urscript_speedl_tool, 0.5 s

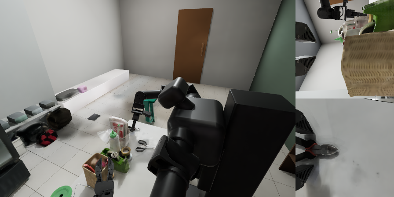R -141 824 1010, -26 97 2, -8 0 -100, 67. L -223 607 489, -25 -10 96, -96 -13 -26, 29. Camera 836, 0 45 89, 100 0 0

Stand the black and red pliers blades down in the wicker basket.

speedl(in_tool([0.003, -0.002, -0.014, 0.00, -0.01, -0.01]), a=5) # right
rq_move(205) # right
speedl(in_tool([0.000, 0.000, 0.000, 0.00, 0.00, 0.00]), a=5) # left
rq_move(185) # left
